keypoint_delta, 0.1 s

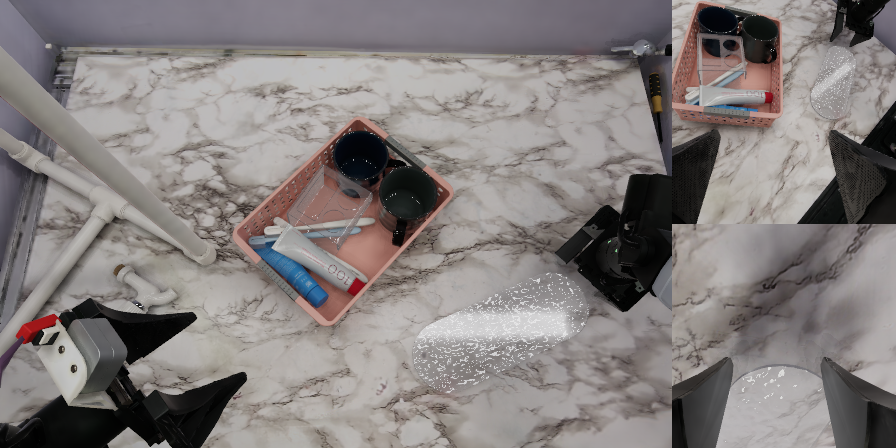R 399 730 182, 27 93 26, 69 0 -72, 70. L -132 484 42, 72 20 66, 69 -27 -67, 86. Camera 756, 0 94 34, 100 0 0

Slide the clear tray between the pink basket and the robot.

R497509497504499499496500504 L500500500
